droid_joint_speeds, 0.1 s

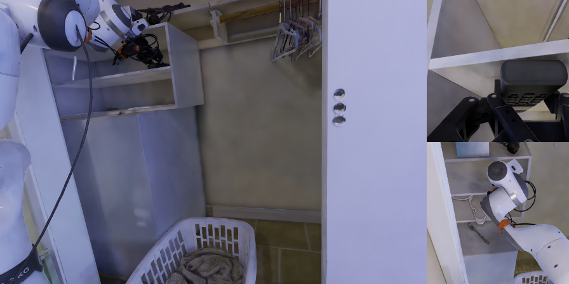R joints 147 -20 -101 -82 -51 125 43, 669 341 1019, 73 14 -67, -18 98 1, 50. Camera 63 -589 835, 69 69 -20, 69 -72 -10

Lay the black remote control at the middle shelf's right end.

[-0.06, 0.07, 0.03, -0.05, -0.02, 0.02, 0.00, 0.20]
